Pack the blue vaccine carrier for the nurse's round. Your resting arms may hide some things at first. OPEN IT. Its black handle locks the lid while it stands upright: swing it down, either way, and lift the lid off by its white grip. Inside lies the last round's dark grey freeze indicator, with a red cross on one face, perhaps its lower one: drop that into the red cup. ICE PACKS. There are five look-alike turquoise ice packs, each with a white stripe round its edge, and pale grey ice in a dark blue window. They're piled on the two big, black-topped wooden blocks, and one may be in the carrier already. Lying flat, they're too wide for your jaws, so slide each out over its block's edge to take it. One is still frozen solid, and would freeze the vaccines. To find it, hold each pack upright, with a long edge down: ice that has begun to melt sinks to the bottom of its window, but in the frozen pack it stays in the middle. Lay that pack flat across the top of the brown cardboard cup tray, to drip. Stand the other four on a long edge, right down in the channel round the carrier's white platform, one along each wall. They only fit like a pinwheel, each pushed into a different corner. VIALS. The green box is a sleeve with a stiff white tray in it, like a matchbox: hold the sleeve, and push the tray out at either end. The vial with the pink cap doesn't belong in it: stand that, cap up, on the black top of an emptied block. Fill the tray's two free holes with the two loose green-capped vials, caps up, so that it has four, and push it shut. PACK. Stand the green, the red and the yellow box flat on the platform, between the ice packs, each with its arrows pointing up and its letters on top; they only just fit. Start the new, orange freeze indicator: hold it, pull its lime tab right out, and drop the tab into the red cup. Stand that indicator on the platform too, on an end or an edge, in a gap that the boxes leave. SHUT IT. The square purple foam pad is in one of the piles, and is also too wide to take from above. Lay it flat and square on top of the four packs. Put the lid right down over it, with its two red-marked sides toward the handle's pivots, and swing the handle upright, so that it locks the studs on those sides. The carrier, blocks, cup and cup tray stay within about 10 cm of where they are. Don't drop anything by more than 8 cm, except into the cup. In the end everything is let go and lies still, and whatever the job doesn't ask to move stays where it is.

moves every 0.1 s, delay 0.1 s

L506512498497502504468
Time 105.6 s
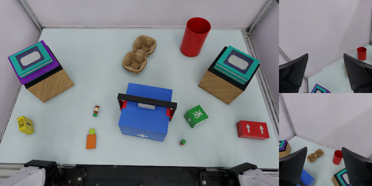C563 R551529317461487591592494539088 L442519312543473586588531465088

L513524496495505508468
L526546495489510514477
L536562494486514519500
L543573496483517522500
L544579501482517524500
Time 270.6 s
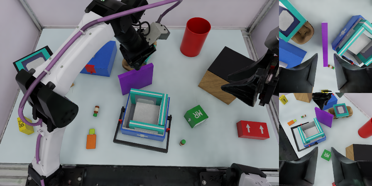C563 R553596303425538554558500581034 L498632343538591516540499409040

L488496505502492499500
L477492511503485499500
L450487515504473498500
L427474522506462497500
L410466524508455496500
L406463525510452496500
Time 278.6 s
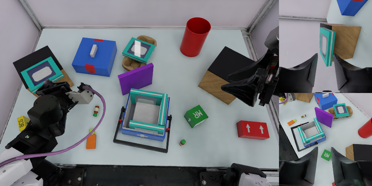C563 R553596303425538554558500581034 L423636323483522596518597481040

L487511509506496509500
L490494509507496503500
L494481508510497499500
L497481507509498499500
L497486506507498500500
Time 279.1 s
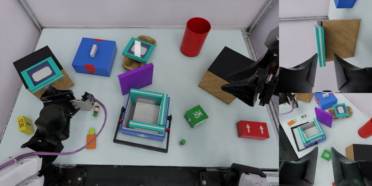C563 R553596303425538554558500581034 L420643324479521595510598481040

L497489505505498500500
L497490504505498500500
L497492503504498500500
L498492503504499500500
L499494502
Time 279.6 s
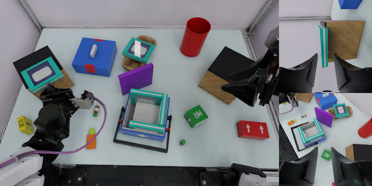C563 R553596303425538554558500581034 L420641325478517596510598485040

L499496501
hold
hold
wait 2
L499495508502501499500
L498489515504502499500
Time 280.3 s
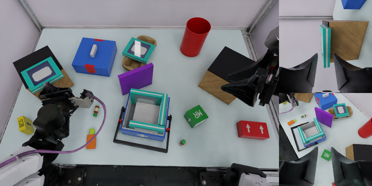C563 R553596303425538554558500581034 L419640325478515596510599487040

L494490520504502499500
L494490522505503499500
L494491522505504499500
L494493521504504500500
L494498517502503500500
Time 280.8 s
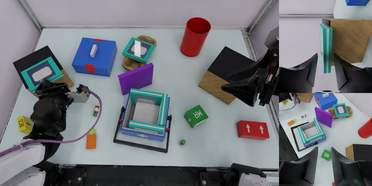C563 R553596303425538554558500581034 L414641330476516596511599487040

L494503513500502500500
L498502508
L501499506
L504495505502502499500
L504494505502502499500
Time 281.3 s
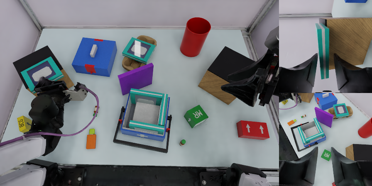C563 R553596303425538554558500581034 L411643333476517595510598485040

L503495504
L503495504
L502496504
L502497503
hold
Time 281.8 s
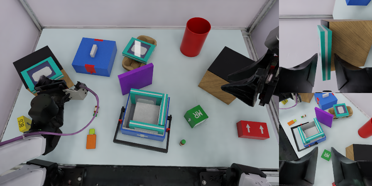C563 R553596303425538554558500581034 L412642334478516596511598486040

hold
hold
hold
L500498501500500500460
L500495502501500500460
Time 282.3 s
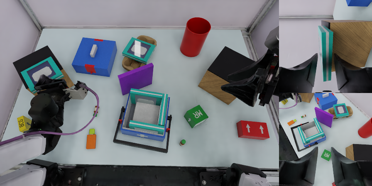C563 R553596303425538554558500581034 L412642334478516596511598486033

L500492502501500500474
L500498498497500499480
L500498496497500499481
L500496495498500499481
L500497496
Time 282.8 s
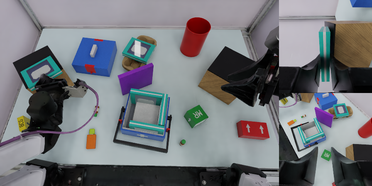C563 R553596303425538554558500581034 L412639335478515596509599487020

L500498498
L500498499
L500498499
L500498499
L500498499
L500498499
L500498499
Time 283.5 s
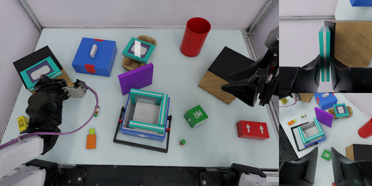C563 R553596303425538554558500581034 L412639334478516596510599486020

L500498500
hold
hold
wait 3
L499494495497498499490
L499489490493495498490
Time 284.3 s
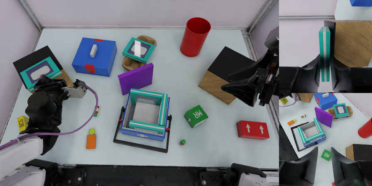C563 R553596303425538554558500581034 L412638334478516596510598486020

L509484478488490491490
L518483468485484485490
L541494460478478473490
L553507453472473465490
L565519450465470460490
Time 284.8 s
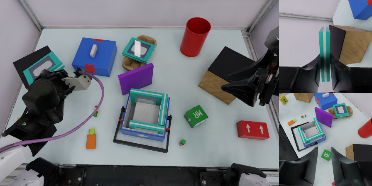C563 R553596303425538554558500581034 L429623329479530593536591479020

L571523445461468457490
L579518442460467455490
L588510441460465452490
L594507442460466450490
L596508442458468451490
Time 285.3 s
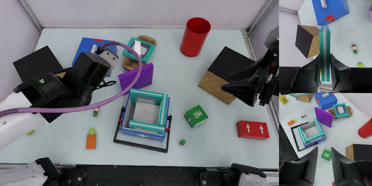C563 R553596303425538554558500581034 L456622321486565574575556465020

L578511447462472459490
L556513454467478469490
L528515465475484483490
L514513477483490492490
L505512485489494498490
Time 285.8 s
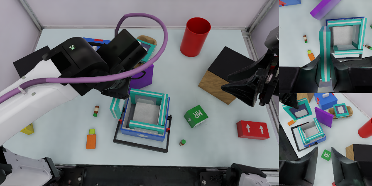C563 R553596303425538554558500581034 L486621309510588547597502477020

L499512489492497502490
L496510492494498503490
L495510494495499504490
L494509494496500505490
L494509494496500505490
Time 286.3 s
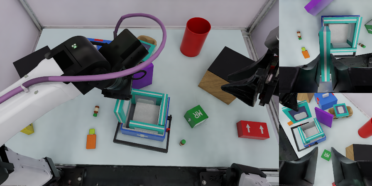C563 R553596303425538554558500581034 L487622308512589543598496481020

L495509495497500505490
L496507496497500504490
L497504498
L498502499
hold
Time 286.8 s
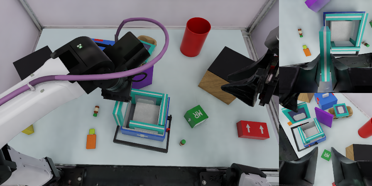C563 R553596303425538554558500581034 L486624306507591540598500481020

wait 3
L503504503504500498490
L506509506508500495490
L506519505506500496490
L505522504505499497490
L506514507505499497490
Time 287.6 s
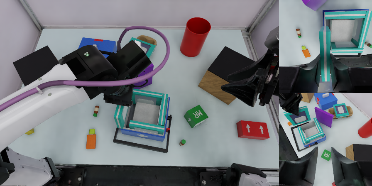C563 R553596303425538554558500581034 L487630306507592539598501480020

L508509509505499497490
L510502511506499496490
L512498514506499496490
L509502511504499499490
L505507509502499501490
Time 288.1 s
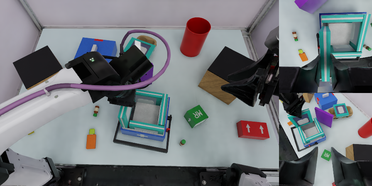C563 R553596303425538554558500581034 L489633307510590541598498480020

L503506507
L503501507
L502498506503499500490
L502498506503499500490
L502498506503499499490
L502497506503499499490
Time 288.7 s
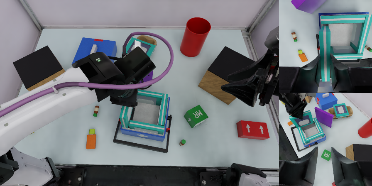C563 R553596303425538554558500581034 L490636308508591540598500480020

L502497506503499499490
L501497505503499499490
L501497504
L501498502
hold
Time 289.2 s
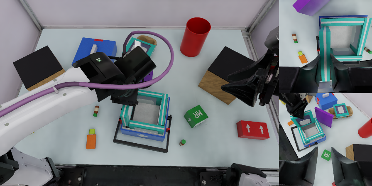C563 R554596303425538554558500581034 L490635309508590542598500481020

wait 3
L502502501501500499490
L504505502502500498490
L504511502
L503516503
L502520503
L502520503
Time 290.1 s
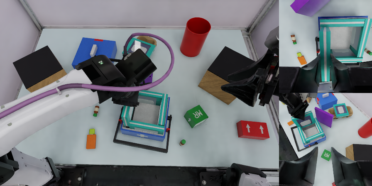C563 R554596303425538554558500581034 L491638309509590543598500481020

L501520503502500498490
L500521503502500497490
L501526502502500498490
L502529501
L501529499
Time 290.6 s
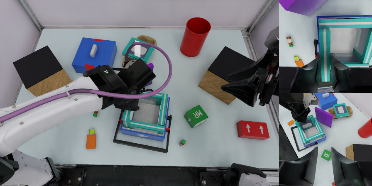C563 R554596303425538554558500581034 L491648309509590543598500481020

L500529499
L498523498500500499490
L497517497
L497510498
L497509497
